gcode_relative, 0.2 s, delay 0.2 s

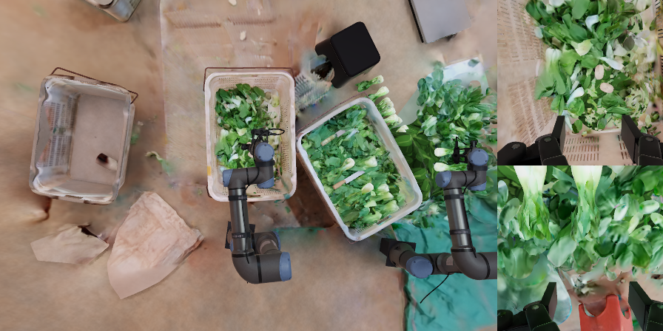R 651 -662 415, 9 -50 -86, 98 18 0, 66. L 535 503 462, 3 12 -99, 0 -99 -12, 53. Camera 565 617 2193, -7 -6 -100, 13 -99 5

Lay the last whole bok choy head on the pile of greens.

T1 G91 G1 X-0.7 Y-0.5 Z-0.2 A0.1 B0.0 C0.0 S65.6
T2 G91 G1 X0.0 Y0.0 Z0.0 A0.0 B0.0 C0.0 S51.7
